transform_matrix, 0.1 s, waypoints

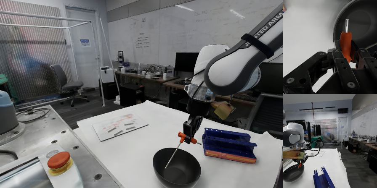R 547 92 129, 7 16 -99, -14 98 14, 21. Camera 319 519 472, 72 -61 -32, -65 -76 -2
matrix: -0.988 -0.135 0.071 0.547 -0.123 0.980 0.156 0.092 -0.091 0.145 -0.985 0.129; gripper: 0.021

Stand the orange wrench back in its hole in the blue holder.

matrix: -0.989 -0.133 0.068 0.545 -0.121 0.981 0.152 0.091 -0.087 0.142 -0.986 0.132; gripper: 0.000
